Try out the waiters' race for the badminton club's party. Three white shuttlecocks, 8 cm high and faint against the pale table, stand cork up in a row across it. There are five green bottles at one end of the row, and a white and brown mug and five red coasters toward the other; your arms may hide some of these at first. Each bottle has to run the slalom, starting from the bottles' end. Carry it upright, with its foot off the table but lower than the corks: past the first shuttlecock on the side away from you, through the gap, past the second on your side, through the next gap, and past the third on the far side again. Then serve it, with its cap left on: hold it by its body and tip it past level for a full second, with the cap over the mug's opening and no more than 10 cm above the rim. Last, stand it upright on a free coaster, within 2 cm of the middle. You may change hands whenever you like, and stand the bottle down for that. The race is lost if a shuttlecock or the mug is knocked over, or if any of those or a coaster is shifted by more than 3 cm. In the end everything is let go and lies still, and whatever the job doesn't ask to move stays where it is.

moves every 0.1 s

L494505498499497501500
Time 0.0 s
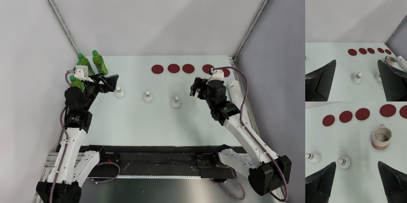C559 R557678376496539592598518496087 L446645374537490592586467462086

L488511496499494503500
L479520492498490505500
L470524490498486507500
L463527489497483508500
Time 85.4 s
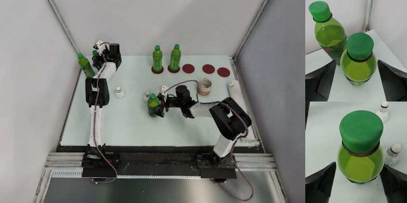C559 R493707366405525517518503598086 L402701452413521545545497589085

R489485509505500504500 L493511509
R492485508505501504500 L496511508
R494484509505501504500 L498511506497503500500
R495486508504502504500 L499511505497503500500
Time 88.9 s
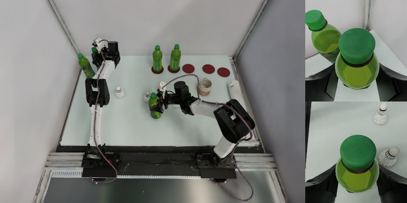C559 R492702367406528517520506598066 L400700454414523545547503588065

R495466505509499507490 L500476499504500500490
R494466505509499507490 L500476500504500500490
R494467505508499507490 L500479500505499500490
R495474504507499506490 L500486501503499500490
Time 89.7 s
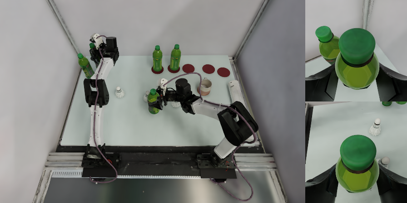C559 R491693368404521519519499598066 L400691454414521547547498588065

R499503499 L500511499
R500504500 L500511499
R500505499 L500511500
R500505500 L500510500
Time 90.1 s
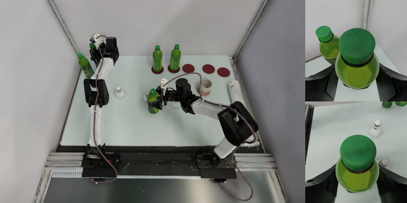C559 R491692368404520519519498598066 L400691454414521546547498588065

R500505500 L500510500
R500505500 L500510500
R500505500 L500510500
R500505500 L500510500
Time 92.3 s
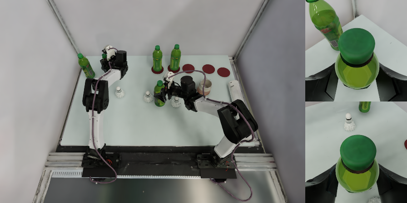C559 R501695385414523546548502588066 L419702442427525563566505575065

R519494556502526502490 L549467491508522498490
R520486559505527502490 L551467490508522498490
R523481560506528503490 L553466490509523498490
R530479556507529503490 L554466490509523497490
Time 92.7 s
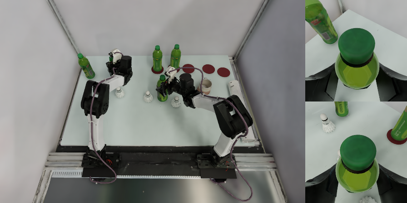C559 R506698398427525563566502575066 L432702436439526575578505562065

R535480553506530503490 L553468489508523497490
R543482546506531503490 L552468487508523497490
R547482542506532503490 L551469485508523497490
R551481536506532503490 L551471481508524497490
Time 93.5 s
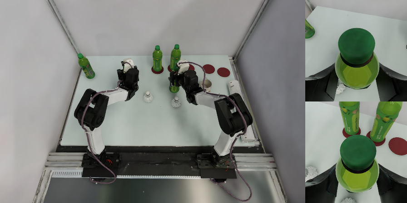C559 R529697414466526591594500535066 L455702419471528592596505529065

R560483516506532502490 L534470466508527496490
R561483514506532502490 L528471463508528496490
R562483512506532502490 L525472461509528496490
R563482511506532502490 L524473460509529496490
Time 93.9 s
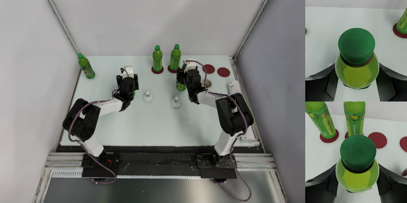C559 R541698417487525596599500514066 L458701408488529595599503511065

R564481510506532503490 L524474460509530496490
R556481508506530509490 L529475460508530496490
R548481507506527515490 L533475460508531496490
R539481506507524520490 L539476461508530496490
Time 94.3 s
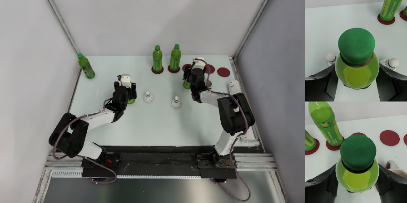C559 R557697420511524596599506487066 L460699393512527596599501488065

R533482506508522523490 L544480461507531497490
R530482505509521525490 L549484464506530498490
R528482505509520525490 L551487466505529498490
R523482504512520537490 L554489470504528499490
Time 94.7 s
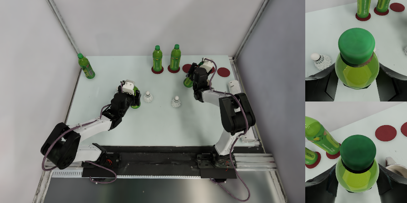C559 R562696420520523595593524474066 L469697383531525592595500468065

R518483503515520549490 L555489472504528499490
R513484502518520563490 L556489475504527498490
R511486500521520572490 L557487478504527498490
R509487499523520578490 L558488482504526498490
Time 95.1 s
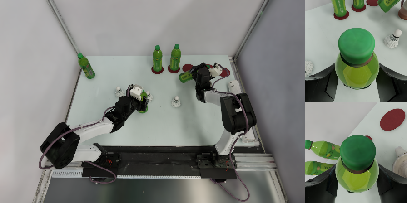C559 R565697421526525593560572465066 L483698375551527582585500448065

R507484500525520581490 L560487485505526497490
R505481502526519578490 L552491491506522496490
R505481502525518573490 L543495494508518494490
R507485502520515557490 L531495498509513493490
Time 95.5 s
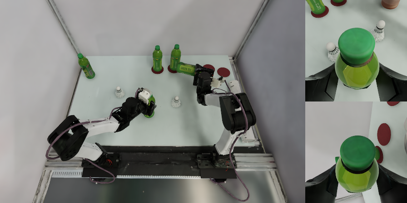C559 R565695421526523594495597477066 L493705371561531573577499436065

R508488500515512543490 L524494500509510493490
R507488500512509527490 L518493499509508493490
R507489499509506517490 L515498496507508494490
R507491498507505509490 L513498495506508496490
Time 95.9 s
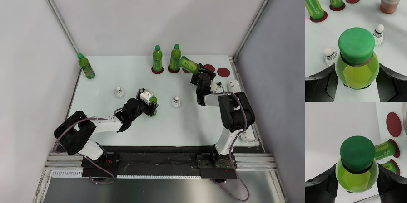C559 R565694422526522594468594486066 L496705373563525573576499435065

R507494498505504505490 L512498493504508497490
R506495498504504503490 L511498492503508498490
R506495498504504503490 L511499492503508499490
R506496498503503502490 L511499492502508499490
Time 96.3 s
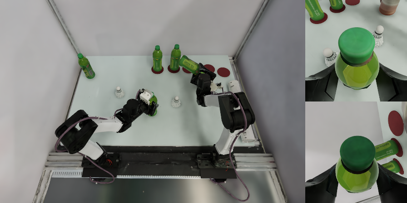C559 R566693421526521594465593489066 L496705373564523573576499435065

R505496499502503501490 L511498492502508499490
R503497499 L510498492502507499490
R502498500 L508499494501506499490
R501498500498499489490 L505499496501504499490
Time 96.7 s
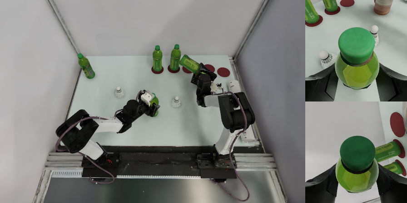C559 R567693421528520594464593491066 L498705371568522570572500430065

R500499500495496479490 L502498499
R499499500489492459490
R500498500484489443490 L499499502
R500496500481487430490 L498499502
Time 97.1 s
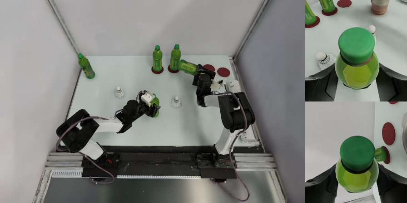C559 R566696421529521594496598479066 L499705370570522568570500429065

R501490501479485422490 L498499502
R502483503481485423490 L498499502
R501481502482485426490 L498499502
R500481512487485442490 L498499502
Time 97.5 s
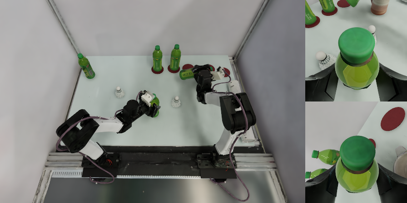C559 R568696421530520593559573466066 L499705370570522568570500429065

R496482522490484456490 L498499502
R493480533493482467490 L499499501
R489485541494479472490
R490495543493479474490
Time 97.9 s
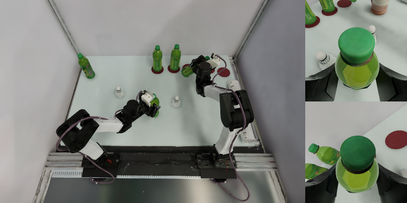C559 R565688431522515596582551474066 L499705370570522568570500429065

R492501542492478474490
R490500541493478475490
R488496541494477475490
R486493541496477475490
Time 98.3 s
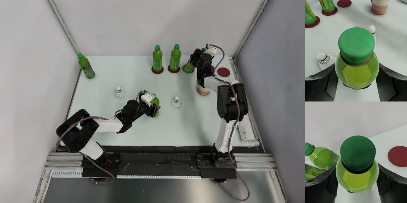C559 R564689444509517598594533486066 L499705370570522568570500429065

R486493540497477475490
R487498538498477474490
R487502536498478474490
R488513531498480478490
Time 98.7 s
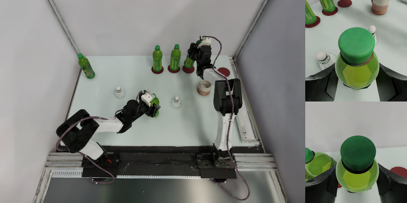C559 R562688457495516599599513503066 L499705371569522569570500429065

R489519525498483482490
R492517516498486487490
R495517508498490491490
R498511504500493493490
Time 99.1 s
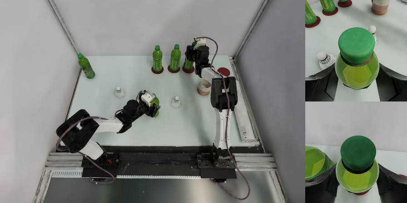C559 R559697462487520597599504512066 L499705371569522569570500429065

R499504503501495495490
R500503503502496496490
R500504503502496497490
R500505503502496497490
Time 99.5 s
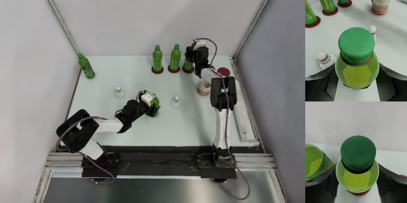C559 R559699462487520597599503513066 L499705371569522569570500429065

R500504502502496497490
R501505501501496497490
R501507500501496497490
R501509500501496497490
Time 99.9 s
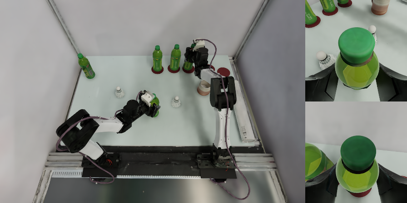C559 R559700463486519597599503514066 L499705371569522569570500429065

R501508500500496497490
R501506500500497496490
R502503500500497496490
R502501500500497496490
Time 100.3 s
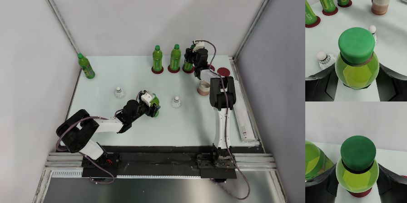C559 R559702463486519597599503514066 L499705371569522569570500429065

R501501500500497497490
R501500500500497497490
R501501500500497497490
R501501500500498498490
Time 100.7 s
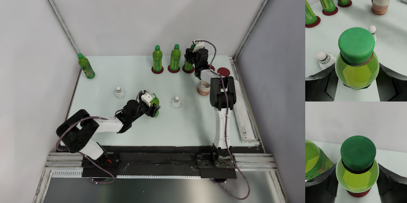C559 R559702463485519597599501516066 L499705371569522569570500429065

hold
hold
hold
hold
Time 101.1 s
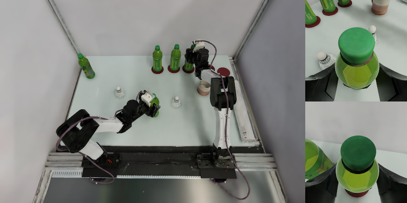C559 R559702463484519597599500517066 L499705371569522569570500429065

hold
hold
R499500500500500500521 L500499500500500500521
R499500500500500500521 L500499500500500500521
R499500500500500500520 L500499500500500500521
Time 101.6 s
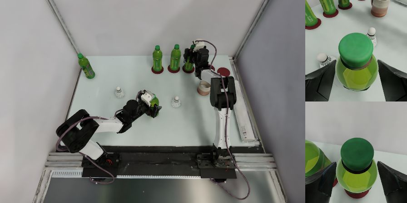C559 R559701463484517597599500517085 L499704371570519569570500429084

R500503499 L499503500
R500506498497500500500 L499508499498500502500
R500506498497500500500 L498509499497500503500
R500506498497500500500 L499508498497500503500
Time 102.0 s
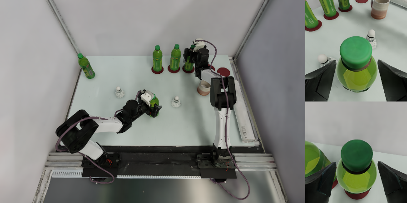C559 R559700463484517597599500517086 L499703371570518569570500429085

R501501492497500500500 L493505493497500503500
R502497485497500500500 L488501487498500502500
R505488474497500500500 L479493479
R507477465 L473491471
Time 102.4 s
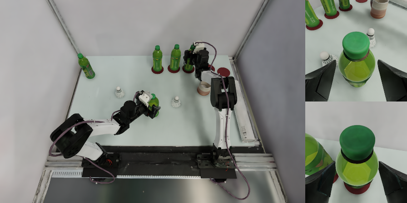C559 R560703459484521596599500517086 L496700368570518569570500429085

R506463460500499500500 L466494471498499502500
R505455459503497501500 L462499473496498503500
R501465456503494501500 L457508482495495505500
R497479454501491500500 L452516488493494506500
